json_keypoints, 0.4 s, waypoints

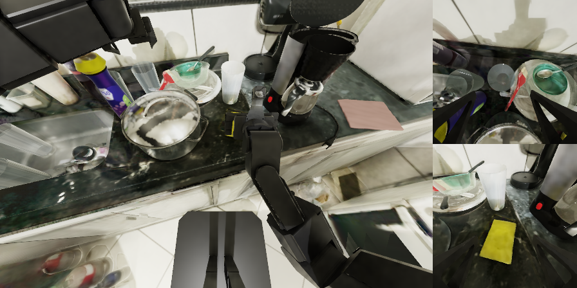R 516 -73 242, 88 0 -47, 0 -100 -1, 99. L 699 283 361, 52 22 -83, 38 -92 0, 96. Base. Camera 217 24 579, 51 0 -86, 0 -100 0
{"right": {"points": [410.2, -73.4, 298.6, 515.6, -13.4, 242.0, 515.9, -132.4, 241.3]}, "left": {"points": [636.8, 256.4, 459.9, 721.4, 229.4, 360.6, 676.9, 336.4, 361.2]}, "base": [0.0, 0.0, 0.000]}

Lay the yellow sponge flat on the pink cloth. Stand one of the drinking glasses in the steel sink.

{"right": {"points": [452.1, -57.0, 288.2, 556.7, -7.1, 220.8, 544.2, -126.3, 219.6]}, "left": {"points": [655.9, 274.3, 414.6, 744.3, 250.3, 317.5, 696.1, 356.9, 317.8]}, "base": [0.1, 0.1, 0.000]}
